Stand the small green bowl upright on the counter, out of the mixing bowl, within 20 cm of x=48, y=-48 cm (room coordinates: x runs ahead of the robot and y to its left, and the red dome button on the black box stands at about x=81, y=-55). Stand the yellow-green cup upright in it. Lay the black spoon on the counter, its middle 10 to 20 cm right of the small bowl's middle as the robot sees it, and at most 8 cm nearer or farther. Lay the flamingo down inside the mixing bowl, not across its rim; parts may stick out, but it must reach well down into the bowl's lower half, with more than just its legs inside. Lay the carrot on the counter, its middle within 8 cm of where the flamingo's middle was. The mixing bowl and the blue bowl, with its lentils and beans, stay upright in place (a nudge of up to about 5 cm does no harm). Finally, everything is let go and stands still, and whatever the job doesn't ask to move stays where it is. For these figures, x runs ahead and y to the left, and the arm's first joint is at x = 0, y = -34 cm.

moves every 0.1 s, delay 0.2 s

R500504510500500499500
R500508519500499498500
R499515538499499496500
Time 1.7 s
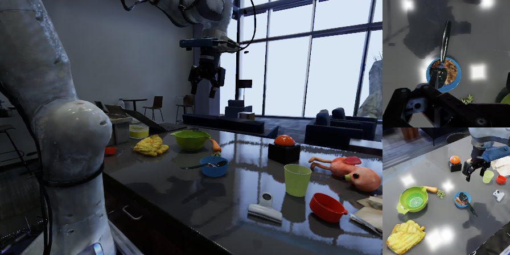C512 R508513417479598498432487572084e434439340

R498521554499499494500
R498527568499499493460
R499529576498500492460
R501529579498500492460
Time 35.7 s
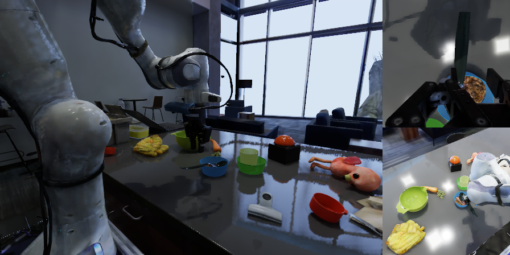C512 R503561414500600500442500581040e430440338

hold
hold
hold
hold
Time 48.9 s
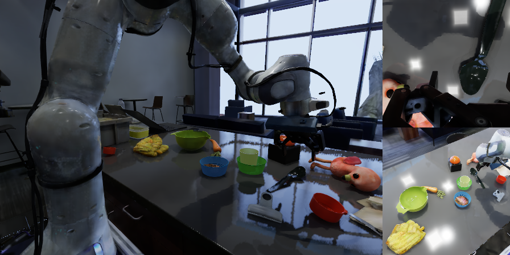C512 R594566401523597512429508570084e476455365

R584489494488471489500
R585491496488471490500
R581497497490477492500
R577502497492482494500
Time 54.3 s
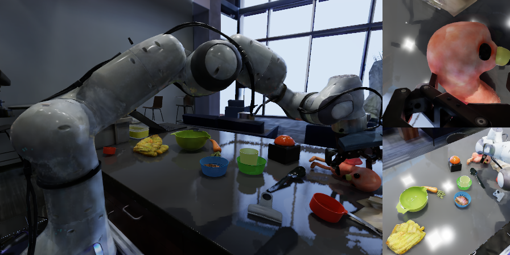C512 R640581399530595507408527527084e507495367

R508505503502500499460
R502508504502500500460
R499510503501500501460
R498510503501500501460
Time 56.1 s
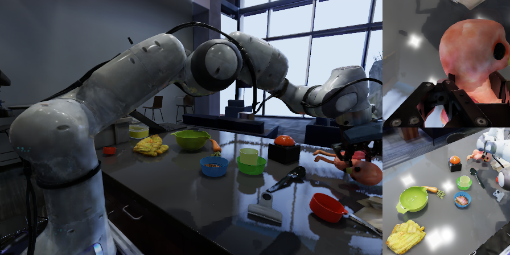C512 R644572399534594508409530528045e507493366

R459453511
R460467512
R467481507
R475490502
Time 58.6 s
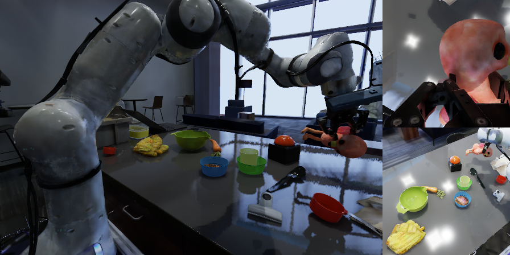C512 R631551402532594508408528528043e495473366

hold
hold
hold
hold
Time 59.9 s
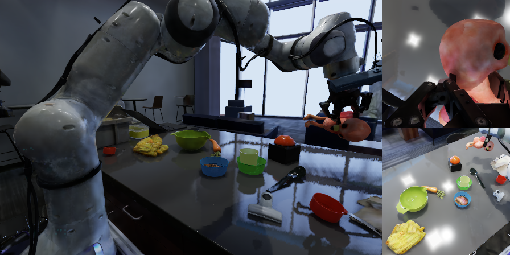C512 R631535404533594509409529528043e494471366

R422488551507497504490
R415501551507497504490
R413505550508497503490
R412505548508497503490
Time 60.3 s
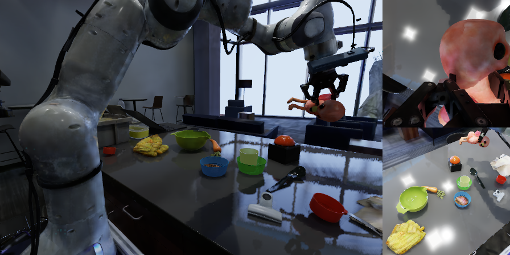C512 R618523417531594514408526528043e484462367

R411504547509497503490
R412502546509498503490
R412502546510498502490
R413501546510498502490
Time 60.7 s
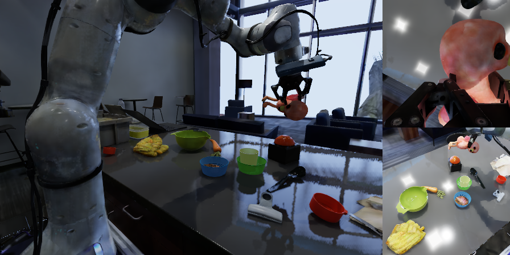C512 R597523434528594521406522527043e472453366

R413502546510497503490
R414502546510498503490
R416501546510498503490
R417501545510498502490
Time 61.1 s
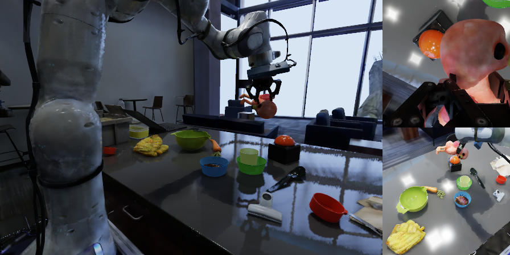C512 R576523450525592529405518526043e462447364

R417501545510498502490
R418501544510498502490
R418501543510498503490
R419501542510498503490
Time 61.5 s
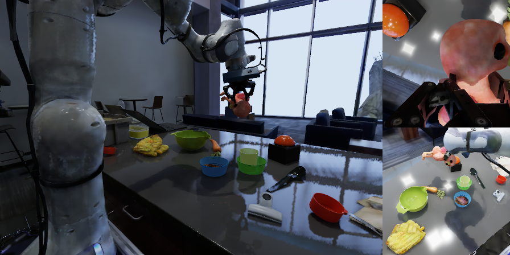C512 R554523467523590537404514524043e454445363

R421501542509498502490
R422501541509499502490
R422501542509499502490
R423501541509499502490
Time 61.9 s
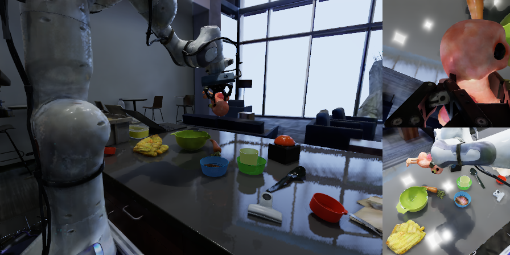C512 R533523483519587545403510523042e449443363

R426510539509498502490
R429519538509498502490
R444543528506499501490
R459564521504500501490
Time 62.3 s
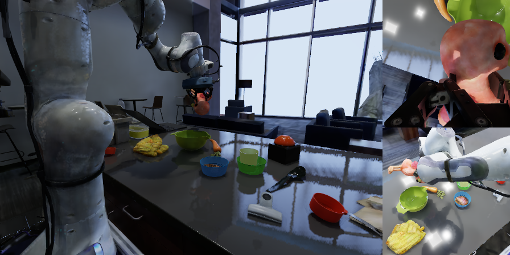C512 R511524499516584552402506521042e446444366

R477581510
R490590502
R496586498
R497579496
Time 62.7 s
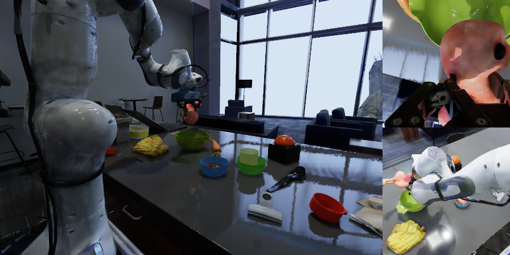C512 R499540506515582556402503521042e448446372

R495561497
R494546497
R493530496501498498490
R493521496501498498490
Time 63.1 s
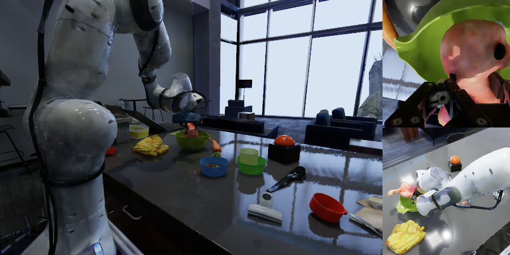C512 R500564507515582555403502523042e455453383

R494516496500497498490
R494517495500497498490
R494515494500497498490
R494512494500497498490
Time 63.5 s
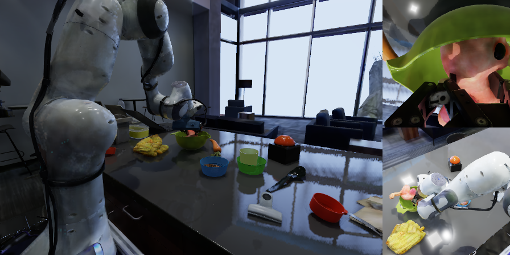C512 R499570507515582556403502523042e458456386

R494509494500497498490
R494506494499497498490
R494505494499497498519
R494505494500497498519
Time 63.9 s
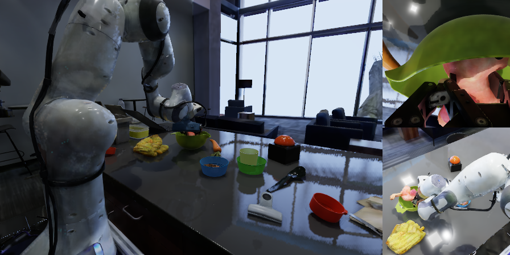C512 R499573507515581556403502523042e459457387

R494505494500498498519
R495504494500499499514
R497501496
R499499498
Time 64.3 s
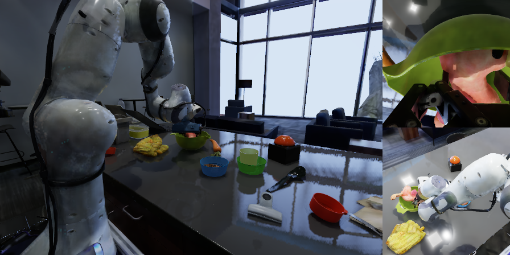C512 R498574506515581556402504521060e459457388

R500498498
R500498498
R500498499
R500498499
R500498499
R500498499
R500498499
R500498499
R500498499
R500498499
R500498499
hold
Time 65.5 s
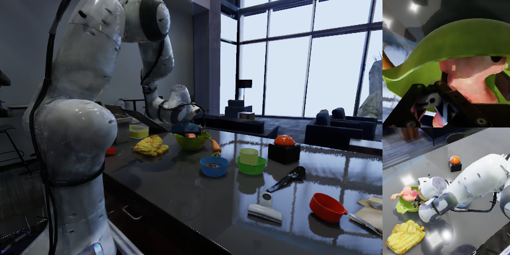C512 R498574506515581556402504521061e458457388

hold
hold
hold
hold
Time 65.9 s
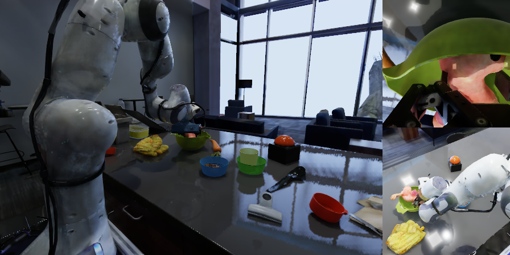C512 R498574506515581556402504521061e458456387

R498493494
R497484488
R494469478
R492457469
R503451458498498501500
R516451451497495501500
R540472455494489501500
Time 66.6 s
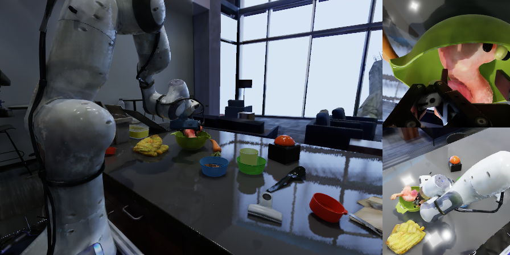C512 R496566502515581557402503521061e456452381

R559492463492484501500
R571510476491482502493
R575518489493481504492
R569520502495482504493
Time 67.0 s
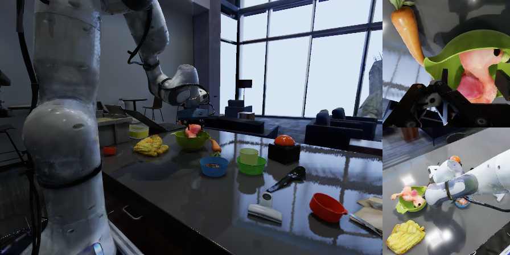C512 R506558486509585552401504511061e454446368

R565523509497483504500
R551524516499488503500
R538524519501493503500
R524517519501496502500
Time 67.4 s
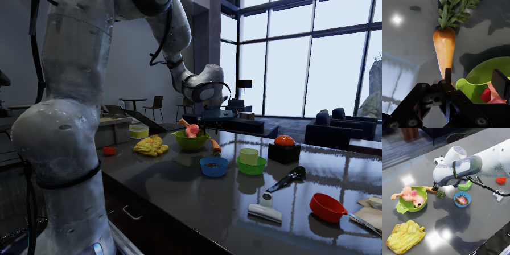C512 R524563481499589545400502494053e465450368

R515509516501497501500
R512503512
R510499510
R510499510
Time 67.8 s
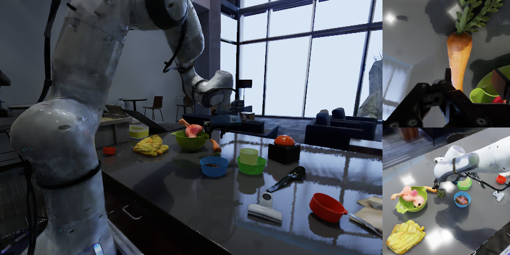C512 R530568483496589545400500491053e473455370

R510500509
R509501508
R507503506
R504504504
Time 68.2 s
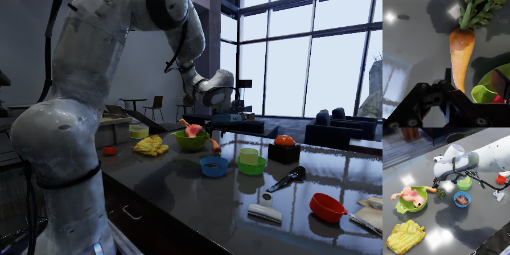C512 R531567484496589545401500490053e473455370

R502503502
hold
hold
R499497499
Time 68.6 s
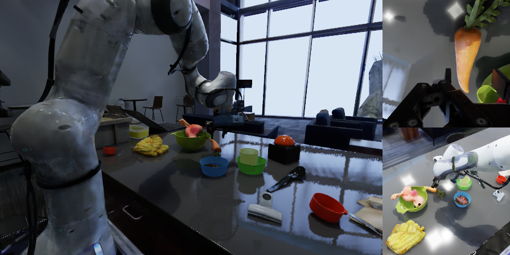C512 R532568485495589545401499489053e476457371

R499498498
R499498498
R499498497
R499498497
R499498497
R499498497
R499498497
R499499497
R499500497
R498501497
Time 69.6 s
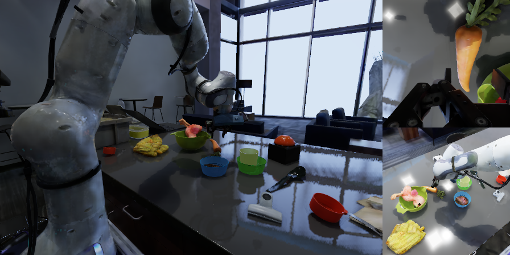C512 R532568486495589546401500489053e476457371

R498502497
R498501498
R498501499
hold
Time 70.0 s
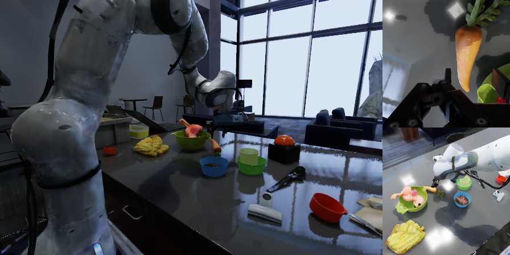C512 R532568485495589545401500489053e475457371

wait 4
R500506499
R500512498
R500516501
R501519505
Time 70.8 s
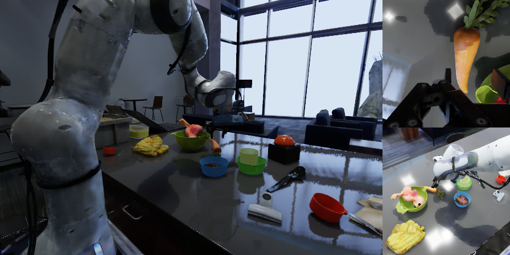C512 R532568485495589545401500489053e475457371

R502522511
R503525516
R503531520
R504535523
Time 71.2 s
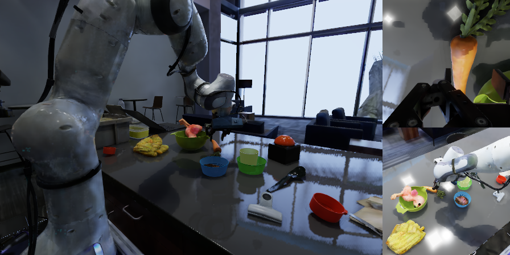C512 R531572484494590544401499489053e476457372

R505532524
R507528524
R509523523
R509521522502502500500
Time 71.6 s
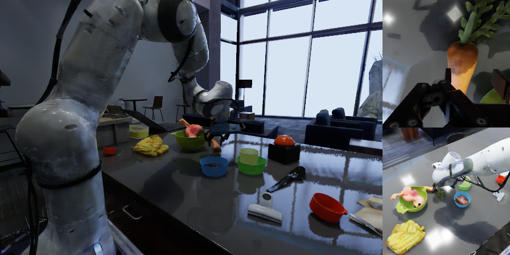C512 R529580486494590543401500488053e478461375

R509515519502502500500
R508511516502502500500
R508508514502503500500
R508506513502503500500
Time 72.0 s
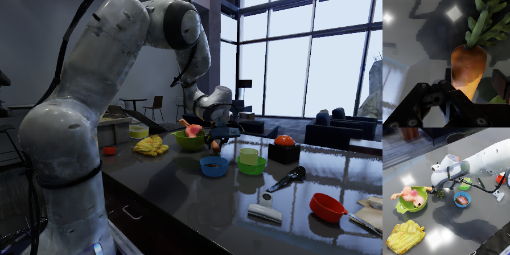C512 R529584489494590544401500488053e480464378

R508506513502503500460
R507506512502502500460
R506506511502502500460
R504506508501501500462
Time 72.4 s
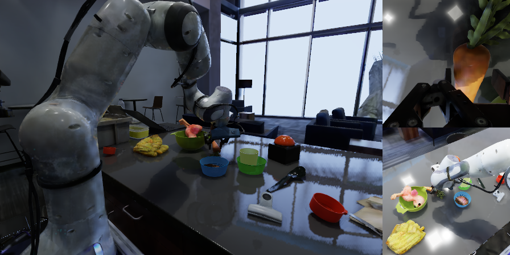C512 R530584490495590544401500489046e481465378

R501506505500500501467
R500506502500500501467
R499506500500500501467
R498506499
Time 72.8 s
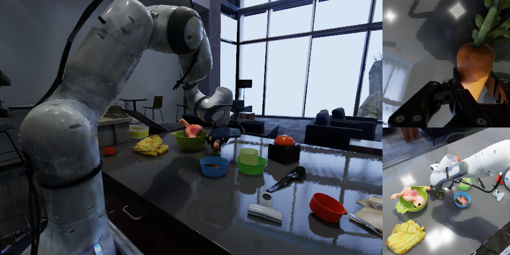C512 R532584492496589546401501490034e482466379

R498506498
R498506498
R498506498
R498497494
R499489490
R500477484
R501465478
R502452473
R500444470
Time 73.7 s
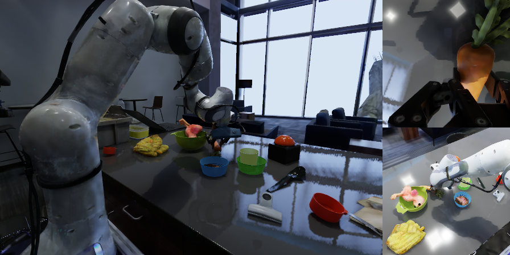C512 R533583492496589546400501491034e482466378

R500441469
R499441469
R497451472
R496461475
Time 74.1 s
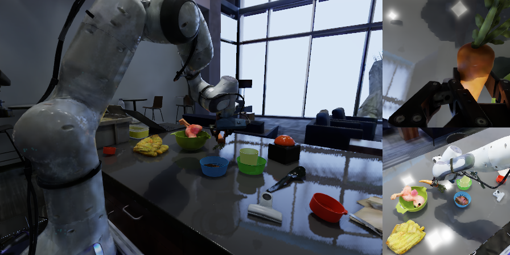C512 R537570488497589546400501492034e479461374

R492475480
R489486484500497501490
R488492487500497501490
R487494488500497501490
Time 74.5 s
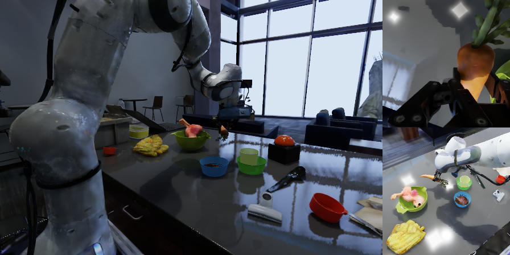C512 R540560485497589546400501492034e475456370

R488493488
R488492489
R490492489
R493493490
